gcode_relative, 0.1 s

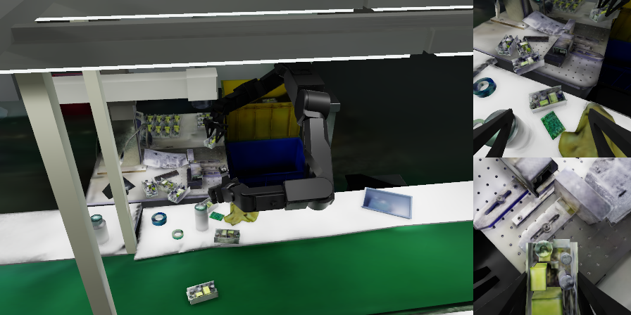R 388 -151 105, 30 33 -89, 72 -69 -1, 49. L 389 315 154, 38 -79 -48, -90 -44 0, 85. Camera 455 1631 1210, -9 -82 -56, -99 10 0

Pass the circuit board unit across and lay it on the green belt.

T1 G91 G1 X-1.5 Y29.4 Z-0.7 A0.1 B-0.2 C5.2 S5.3
T2 G91 G1 X-2.6 Y-26.9 Z-5.8 A-0.6 B-0.5 C-5.7 S85.8
